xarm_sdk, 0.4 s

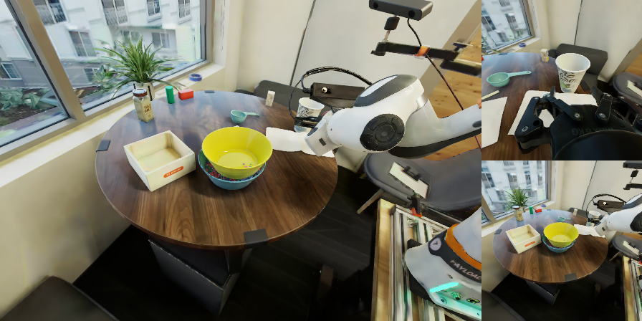R 487 -148 78, 44 -77 -46, -87 -50 1, 87. Camera 416 512 413, 33 -67 -66, -85 -51 10
arm.set_servo_cartesian([487.5, -147.9, 78.0, 179.2, -62.7, -59.2])
arm.set_gripper_position(845)

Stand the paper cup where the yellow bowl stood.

arm.set_servo_cartesian([504.7, -179.2, 48.0, 179.0, -62.7, -59.0])
arm.set_gripper_position(850)
